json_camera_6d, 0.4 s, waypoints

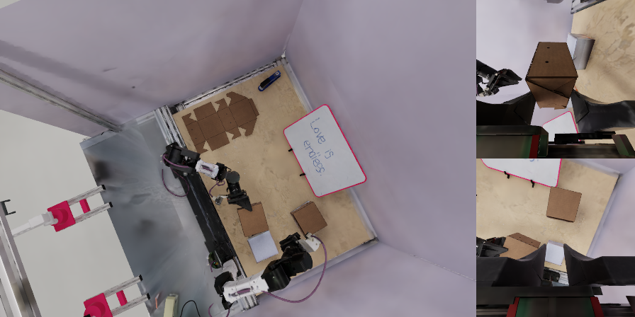R 237 348 1130, 47 -36 81, 67 74 -7, 39. L 49 244 1310, 29 96 2, -6 0 100, 75. Camera 1490, 0 -9 -100
{"right": {"position": [0.237, 0.348, 1.130], "rotation": [0.572, -0.571, -0.588, 0.671, 0.739, -0.066], "gripper": 0.039}, "left": {"position": [0.049, 0.244, 1.310], "rotation": [-0.955, 0.289, -0.061, -0.063, 0.002, 0.998], "gripper": 0.075}}

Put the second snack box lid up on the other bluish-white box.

{"right": {"position": [0.237, 0.348, 1.130], "rotation": [0.572, -0.571, -0.588, 0.671, 0.739, -0.066], "gripper": 0.040}, "left": {"position": [0.097, 0.331, 1.307], "rotation": [-0.977, 0.210, -0.040, -0.039, 0.006, 0.999], "gripper": 0.065}}
